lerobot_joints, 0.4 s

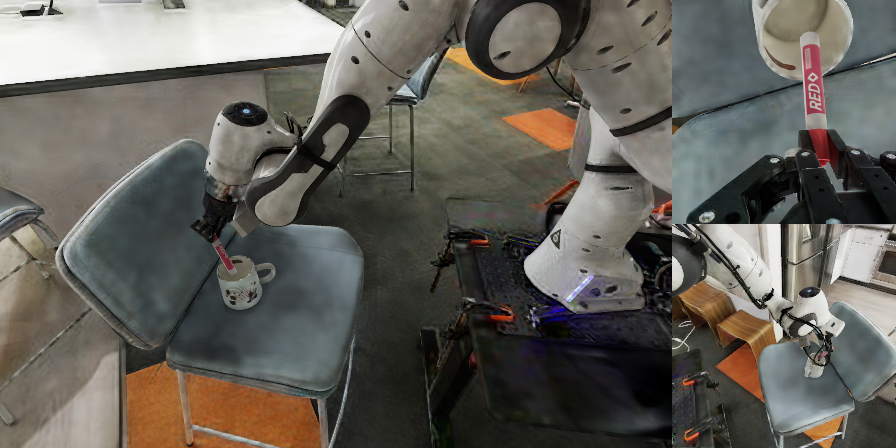R joints 4 48 -7 -96 -4 167 27, 763 -30 182, 37 -10 -92, 40 91 6, 18. Camera 456 523 750, 4 -74 -67, -100 -8 4
{"j1.pos": 4.2, "j2.pos": 48.2, "j3.pos": -6.8, "j4.pos": -96.2, "j5.pos": -3.6, "j6.pos": 166.6, "j7.pos": 27.3, "grip.pos": 20}

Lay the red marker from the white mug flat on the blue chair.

{"j1.pos": -4.8, "j2.pos": 41.9, "j3.pos": 1.4, "j4.pos": -97.4, "j5.pos": 8.3, "j6.pos": 150.4, "j7.pos": 27.9, "grip.pos": 0}
